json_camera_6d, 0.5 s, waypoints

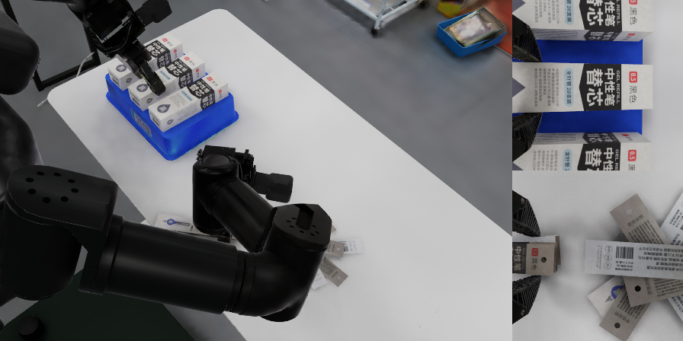R -60 133 1212, -1 60 80, -13 79 -59, 47. L -253 -204 1354, 19 44 88, 66 60 -44, 55. Camera 1064, 1 -60 -80
{"right": {"position": [-0.060, 0.133, 1.212], "rotation": [0.992, 0.112, -0.066, -0.129, 0.794, -0.594], "gripper": 0.047}, "left": {"position": [-0.253, -0.204, 1.354], "rotation": [0.723, -0.669, 0.172, 0.663, 0.602, -0.444], "gripper": 0.055}}

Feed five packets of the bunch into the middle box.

{"right": {"position": [-0.061, 0.133, 1.212], "rotation": [0.991, 0.112, -0.067, -0.130, 0.796, -0.591], "gripper": 0.022}, "left": {"position": [-0.254, -0.202, 1.355], "rotation": [0.725, -0.667, 0.172, 0.661, 0.604, -0.446], "gripper": 0.048}}
